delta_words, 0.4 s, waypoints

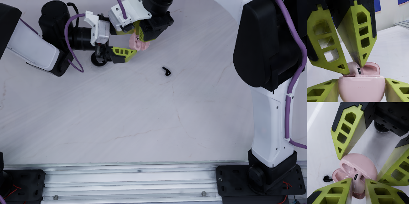R -30 568 434, -36 93 -10, -53 -11 84, 15. L -50 591 429, 100 3 -4, -4 26 -96, 50. Camera 706, 0 91 41, 100 0 0

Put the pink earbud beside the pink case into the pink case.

R up 1 tipaway 0 open 12 L right 0 tipaway 0 close 41
